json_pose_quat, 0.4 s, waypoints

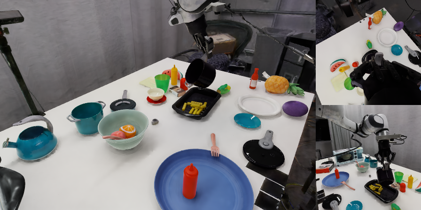R 683 -152 224, -25 -39 -88, -85 53 0, 27. Camera 311 588 487, 56 -63 -53, -76 -65 -3
{"arm": {"position": [0.683, -0.152, 0.224], "rotation": [0.211, 0.471, -0.849, 0.116], "gripper": 0.027}}

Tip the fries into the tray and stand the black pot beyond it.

{"arm": {"position": [0.703, -0.125, 0.217], "rotation": [0.067, 0.387, -0.919, 0.029], "gripper": 0.000}}
